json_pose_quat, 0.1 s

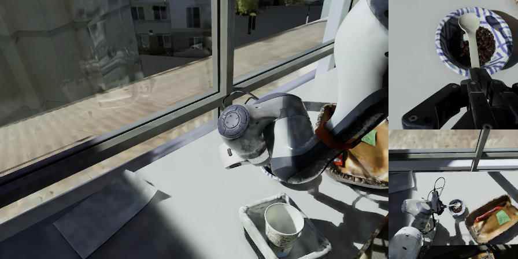R 523 -47 103, -3 -62 -79, -100 6 0, 10. Camera 333 551 649, 51 -65 -56, -81 -58 -6
{"arm": {"position": [0.523, -0.047, 0.103], "rotation": [0.237, 0.648, -0.688, 0.226], "gripper": 0.010}}

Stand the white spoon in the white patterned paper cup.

{"arm": {"position": [0.522, -0.047, 0.106], "rotation": [0.237, 0.649, -0.688, 0.224], "gripper": 0.000}}
